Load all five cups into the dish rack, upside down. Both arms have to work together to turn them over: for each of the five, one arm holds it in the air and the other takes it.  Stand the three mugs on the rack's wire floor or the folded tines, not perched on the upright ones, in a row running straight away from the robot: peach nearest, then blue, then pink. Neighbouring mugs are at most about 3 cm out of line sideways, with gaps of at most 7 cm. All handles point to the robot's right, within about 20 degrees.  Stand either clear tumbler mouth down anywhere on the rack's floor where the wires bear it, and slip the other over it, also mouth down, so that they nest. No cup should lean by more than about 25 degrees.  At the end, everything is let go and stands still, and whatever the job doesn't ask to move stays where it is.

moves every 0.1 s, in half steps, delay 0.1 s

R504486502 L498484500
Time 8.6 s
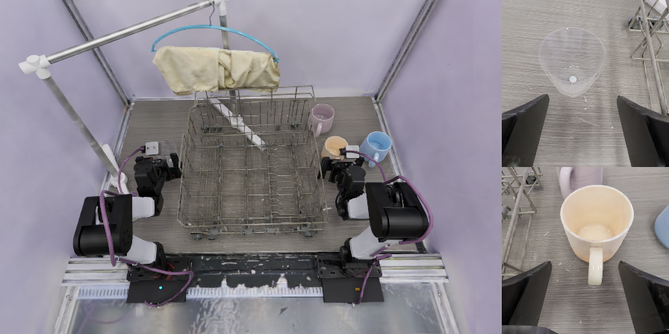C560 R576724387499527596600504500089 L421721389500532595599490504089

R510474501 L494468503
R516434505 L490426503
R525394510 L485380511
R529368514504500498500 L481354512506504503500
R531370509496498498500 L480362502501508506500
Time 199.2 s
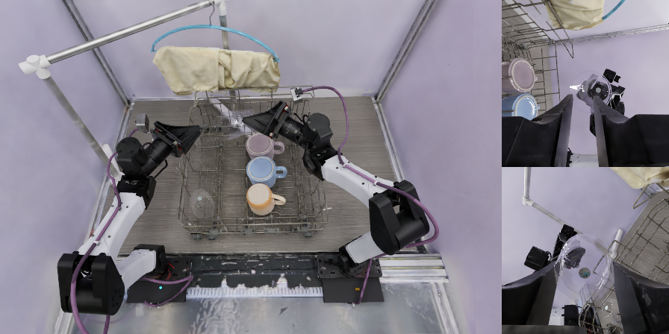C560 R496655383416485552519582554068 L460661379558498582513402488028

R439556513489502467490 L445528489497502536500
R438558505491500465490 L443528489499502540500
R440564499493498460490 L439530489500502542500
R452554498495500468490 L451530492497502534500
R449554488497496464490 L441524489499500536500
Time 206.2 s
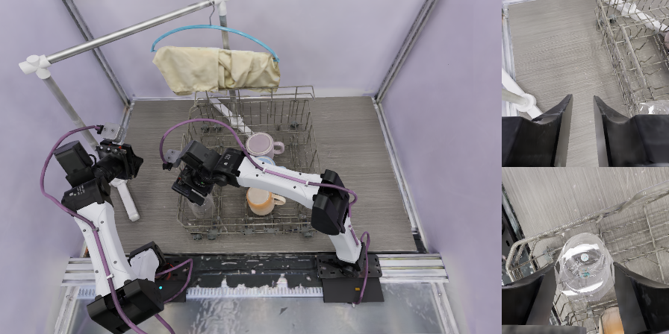C560 R455697346438576518531503595068 L414674364523544587597498475028

R494514497506490496490
R494514497504494496490
R494514497502496496490
R494516497
R496514498
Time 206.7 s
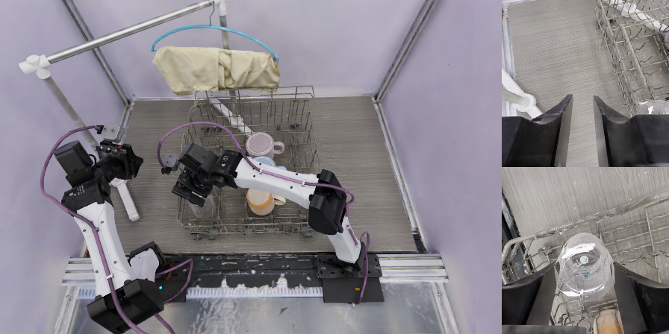C560 R454699346439577517527501596068 L414674364523544587597498475028

R496510498
R496508498
R496508498
R496508498
R496508498
R496508498
R496508498
R496508498
R498504500
hold
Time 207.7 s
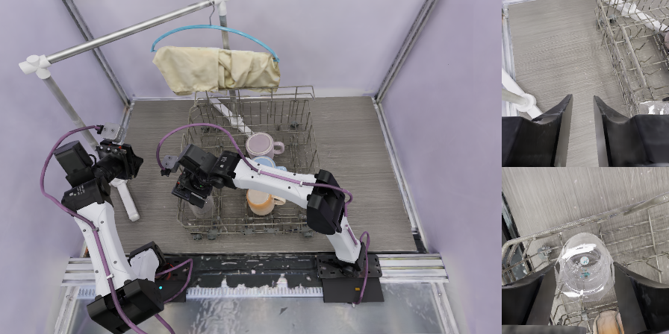C560 R454700346439578516526500597068 L414674364523544587597498475028

hold
R498502500500500498519
R498502500500500498519
R500502500500500498518
hold
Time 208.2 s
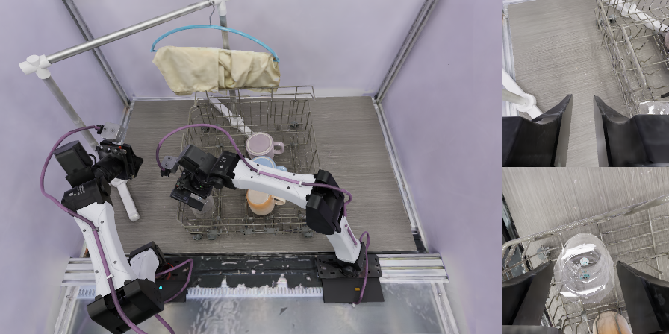C560 R454701346440578516526500597085 L414674364523544587597498475028

R500490500
R500490498
R502492498
R506500496
R508504495
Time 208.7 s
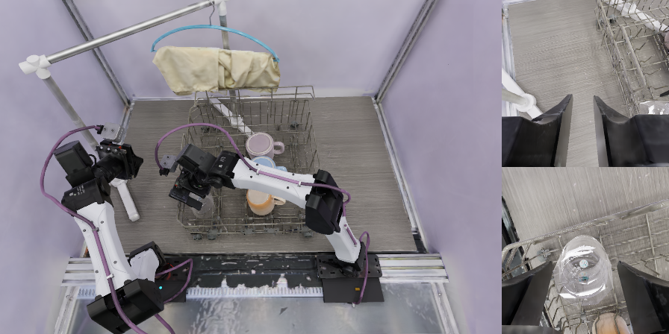C560 R453700346439577517526499597086 L414674364523544587597498475028

R508494495
R508482497
R508452497
R508428497
R518418498
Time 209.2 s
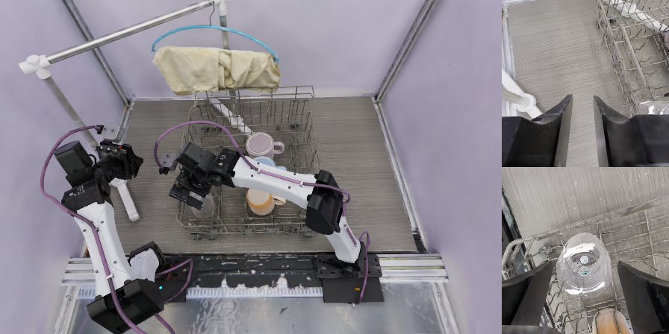C560 R453696346439578517526499597086 L414674364523544587597498475028

R532424499
R560446501495500492500
R583458507495500488500
R587474509495500490500
R583466509
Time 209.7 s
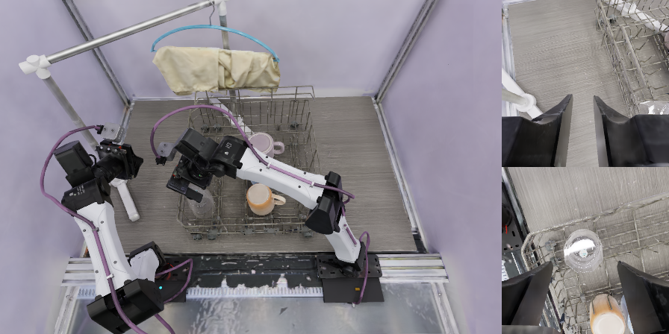C560 R457683346440578517525498597086 L414674364523544587597498475028

R569460506
R552464502
R540476499
R536488499
R536490499
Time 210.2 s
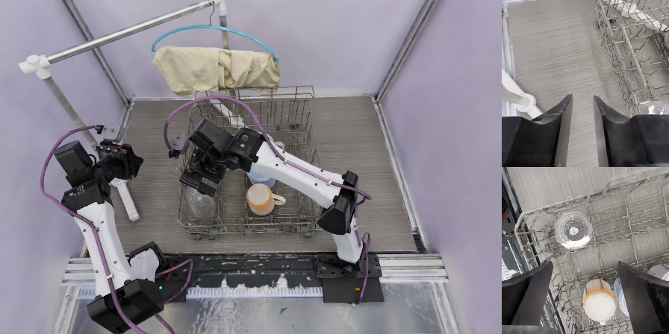C560 R466679347440578518525497597086 L414674364523544587597498475028

R536486501
R538482499
R534480499
R528482500
R522486498
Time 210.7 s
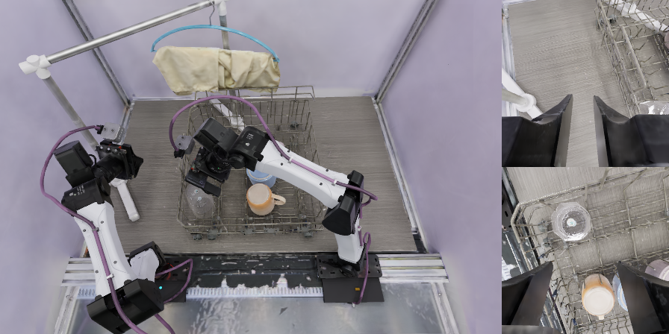C560 R469678347441579517525498597086 L414674364523544587597498475028

R520490498
R518490498
R518488498
R514486501
R510488499
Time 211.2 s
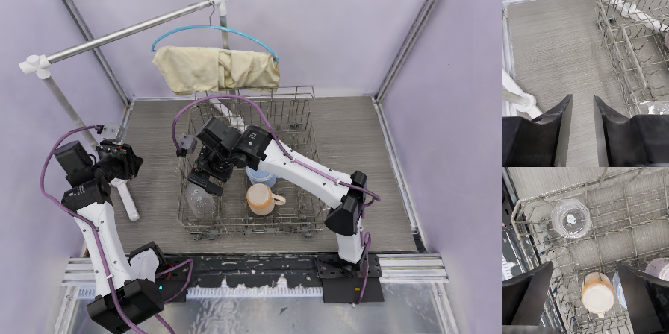C560 R471678347441579517525499597086 L415674364523544587597498475028

R502496500
R498504498
R498508500
R498506500
R498506500
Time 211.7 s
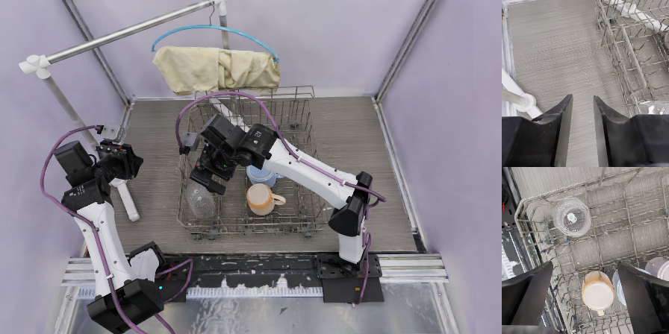C560 R472676347439578516525499597086 L415674364523544587597498475028

R498506500
R498506500
R498506502
R498506502
R498506502
R498506500
R498504502
R498504502
R498504502
hold
R498504502
R498504502
R498504502
R498504502
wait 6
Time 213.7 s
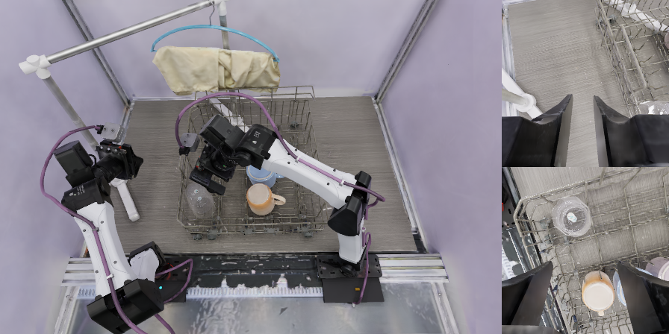C560 R472677347440578516525500597086 L415674364523544587597498475028

hold
hold
hold
hold
hold
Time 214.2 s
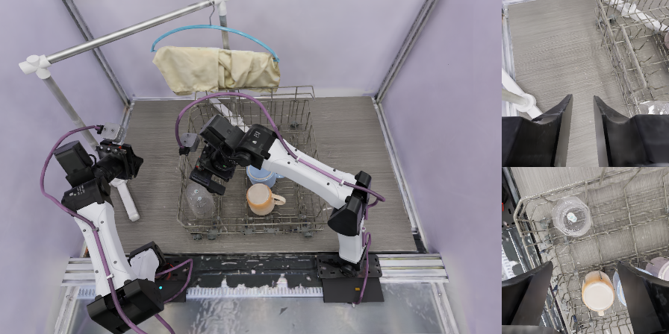C560 R472677347440578516525500597086 L415674364523544587597498475028

done
